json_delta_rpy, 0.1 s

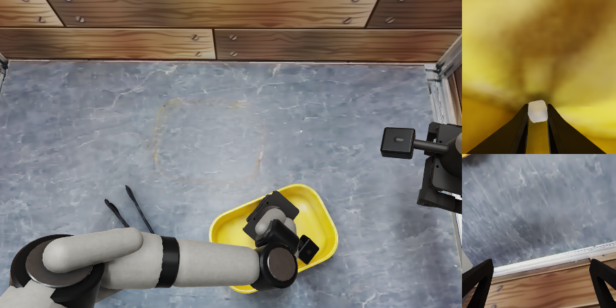R 423 -333 207, -1 0 -100, 96 -27 -1, 89. L 380 -62 21, 25 19 -95, -78 62 -9, 17. Camera 254 -24 777, 33 4 -94, 4 -100 -3

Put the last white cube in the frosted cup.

{"left": {"position": {"x": -1.2, "y": 0.0, "z": 7.3}, "rotation": {"roll": 0.1, "pitch": 0.0, "yaw": 0.1}, "grip": 0.13}}
